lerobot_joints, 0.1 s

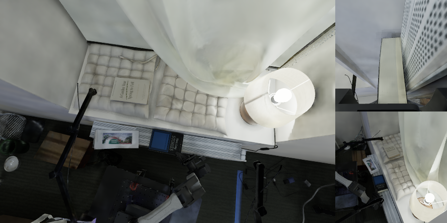R joints -39 191 107 26 -87 34, 391 -97 -172, 65 76 -5, -7 -1 -100, 42. Camera 364 -45 1046, 22 8 -97, 33 -95 0
{"j1.pos": -39.0, "j2.pos": 190.9, "j3.pos": 106.9, "j4.pos": 25.6, "j5.pos": -86.7, "j6.pos": 34.0, "grip.pos": 57}

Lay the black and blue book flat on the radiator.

{"j1.pos": -38.9, "j2.pos": 190.7, "j3.pos": 106.8, "j4.pos": 26.9, "j5.pos": -84.6, "j6.pos": 34.6, "grip.pos": 1}
